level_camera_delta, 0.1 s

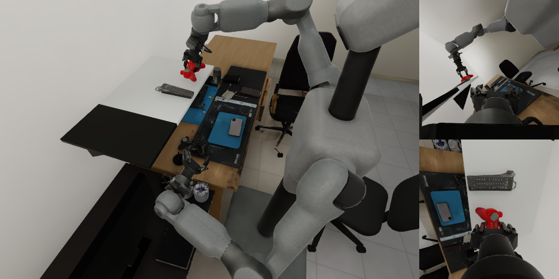R -107 561 965, -25 92 31, -89 -34 30, 49. L -35 707 548, 42 -1 91, 70 65 -31, 89. Camera 963, 0 76 65, 100 0 0

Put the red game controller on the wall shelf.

R501505501499500500458 L500500500500500500501
